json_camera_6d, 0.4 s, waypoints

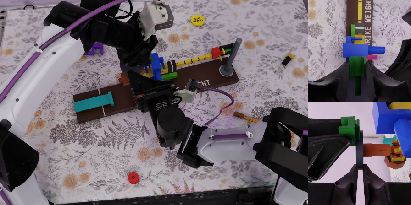R -50 -68 717, -30 -87 39, 1 41 91, 10. L -19 -119 709, 69 8 72, 29 88 -38, 24. Camera 813, -1 -42 -91
{"right": {"position": [-0.050, -0.068, 0.717], "rotation": [0.953, -0.281, 0.110, 0.014, 0.408, 0.913], "gripper": 0.010}, "left": {"position": [-0.019, -0.119, 0.709], "rotation": [0.663, -0.467, -0.586, 0.285, 0.881, -0.379], "gripper": 0.024}}

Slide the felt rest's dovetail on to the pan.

{"right": {"position": [-0.050, -0.067, 0.717], "rotation": [0.953, -0.281, 0.111, 0.014, 0.407, 0.913], "gripper": 0.000}, "left": {"position": [-0.026, -0.116, 0.710], "rotation": [0.657, -0.472, -0.588, 0.275, 0.876, -0.396], "gripper": 0.000}}
